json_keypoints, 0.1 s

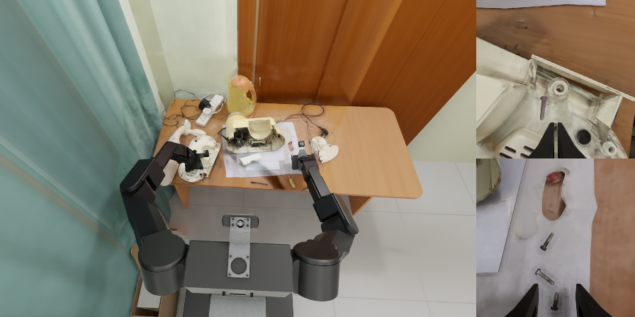R 615 -274 36, 65 11 -75, 16 -99 0, 28. L 541 215 42, 9 -46 -88, -98 -18 -1, 2. Camera -139 -5 1194, 54 3 -84, 4 -100 0
{"right": {"points": [536.0, -286.5, 125.6, 610.6, -249.8, 35.8, 618.4, -297.6, 35.8]}, "left": {"points": [530.2, 270.4, 148.3, 529.8, 213.3, 42.2, 551.9, 217.3, 42.3]}}

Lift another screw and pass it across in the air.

{"right": {"points": [518.9, -289.8, 115.4, 597.9, -250.7, 30.2, 606.4, -300.2, 30.2]}, "left": {"points": [530.3, 270.8, 148.3, 530.9, 213.7, 42.3, 550.8, 217.3, 42.4]}}
